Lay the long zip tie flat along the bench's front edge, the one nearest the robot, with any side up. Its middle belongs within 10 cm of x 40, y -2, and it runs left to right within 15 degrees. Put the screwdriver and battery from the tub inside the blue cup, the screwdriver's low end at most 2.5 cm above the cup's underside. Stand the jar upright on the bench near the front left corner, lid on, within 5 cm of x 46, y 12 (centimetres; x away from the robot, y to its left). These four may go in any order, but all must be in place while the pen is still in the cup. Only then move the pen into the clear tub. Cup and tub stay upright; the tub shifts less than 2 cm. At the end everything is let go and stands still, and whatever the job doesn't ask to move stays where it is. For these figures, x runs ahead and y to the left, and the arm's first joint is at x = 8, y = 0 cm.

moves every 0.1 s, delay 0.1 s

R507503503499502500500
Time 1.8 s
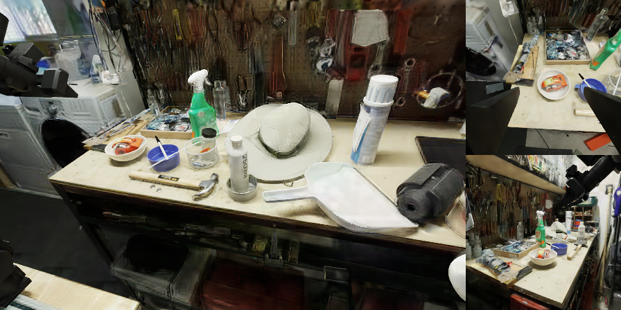C534 R379544403517568572597499478085

R525512512496507501500
R551526520492514503500
R575540523489520505500
R593551517487525507500
R602560506487526508500
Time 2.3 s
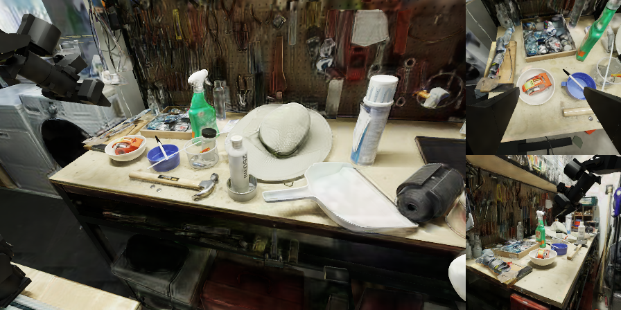C534 R407559411528579555589500454085

R602564493488526508500
R592562482489523508500
R571552479492518507500
R543532484495511504500
R517514493498504501500
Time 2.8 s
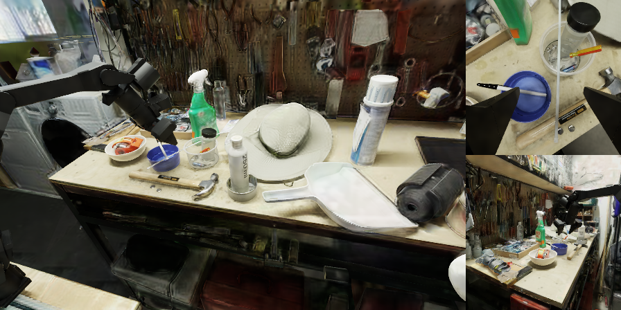C534 R447587403533590529567500426085

R503501500
R500499500
hold
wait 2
R500504500498501503495
R501508500495501506495
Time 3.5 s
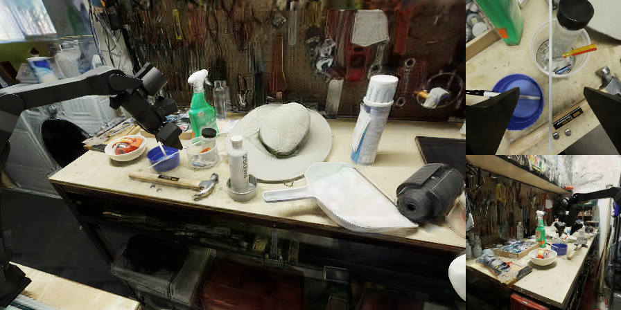C534 R447588403533590528566499425082

R502511501494501508490
R502515501494501508490
R502513501496501507495
R503513502497501504490
R503513503499501502490
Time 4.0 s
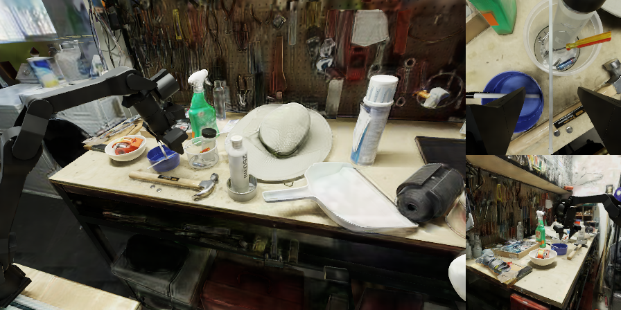C534 R448594403522596519565501424062

R504513503499501500490
R502508502500500500490
R501502500500500500490
R501500500500500500490
R501499500500500500490
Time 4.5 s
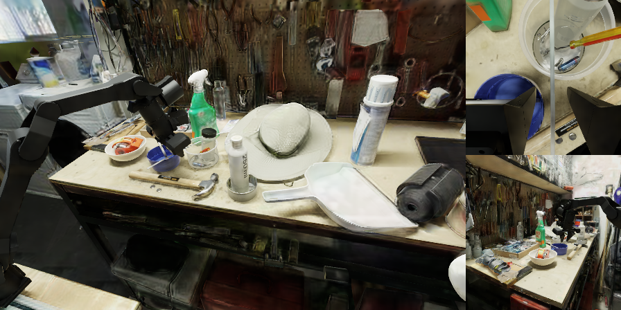C534 R449598404522596519565500424040

R500500500500500500490
R500500500500500500490
R500500500500500500490
R500499500500500500491
R500500500500500500495
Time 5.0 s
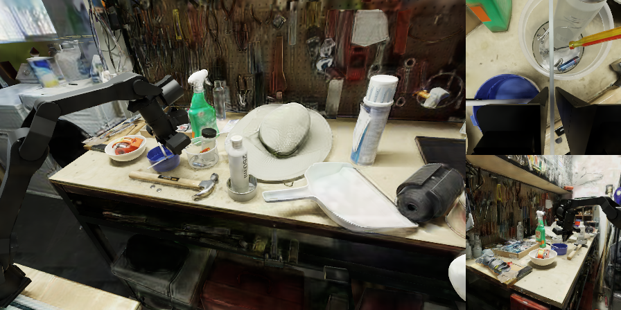C534 R449598404522596519564500424010

R501500500500500500491
R500501500500500500496
hold
hold
hold
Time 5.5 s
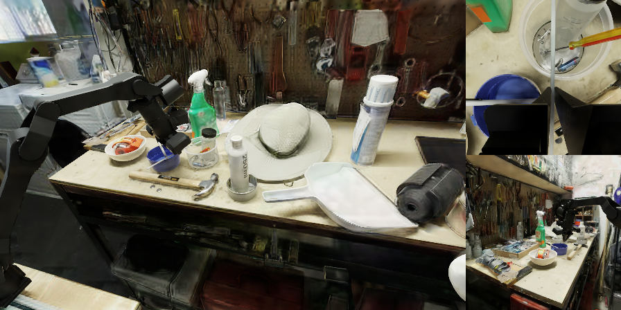C534 R449598404522596519565500424002

R500500500500500500505
R499494499
R498488498501500499500
R497485497
R497485497502500499500
R497484498
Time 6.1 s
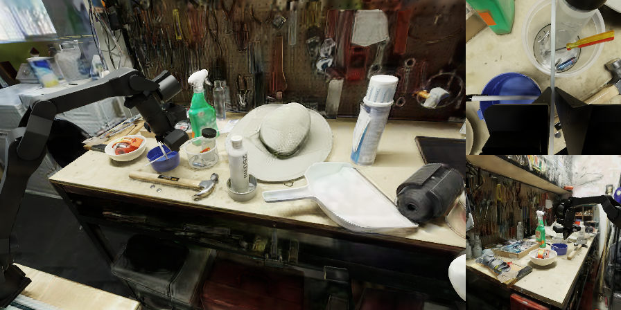C534 R448593403522595520565501424002

R497489499501500499500
R498488499502500498500
R499488499502500497500
R499484499503500496500
R498484498503500496500
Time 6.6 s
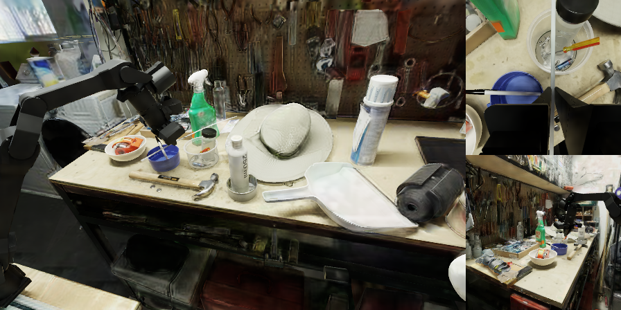C534 R447587403526594523565501424002

R498484498503500497500
R498485499503500497500
R498484499503500497500
R499488499502500498500
R499487499502500497500
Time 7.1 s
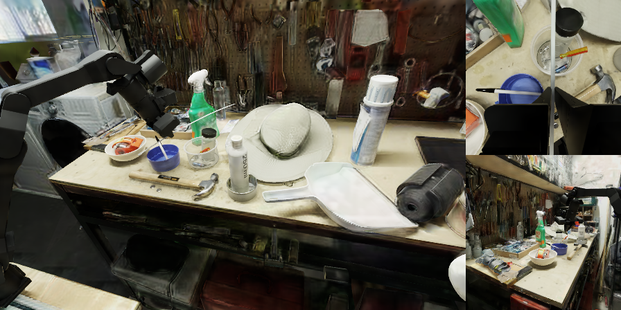C534 R447579402530591527565501424002

R498486499503500497500
R498484499503500497500
R498484499503500497500
R499484499504500496500
R499485499503500497500
